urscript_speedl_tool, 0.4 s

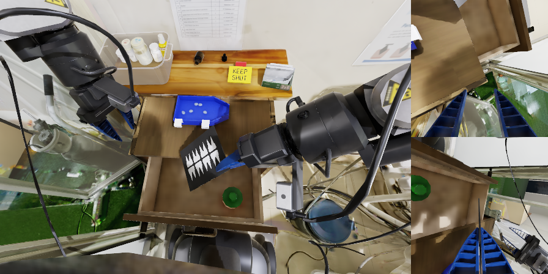R 0 373 94, -76 64 -14, -62 -77 -16, 3. L -256 395 202, 10 92 -37, -39 -31 -87, 44. Camera 444, -8 91 40, 100 9 0

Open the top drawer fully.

speedl(in_tool([0.062, 0.007, 0.134, -0.17, -0.21, 0.30]), a=5) # right
rq_move(255) # right
speedl(in_tool([0.000, -0.001, 0.001, 0.00, 0.00, 0.00]), a=5) # left
rq_move(144) # left
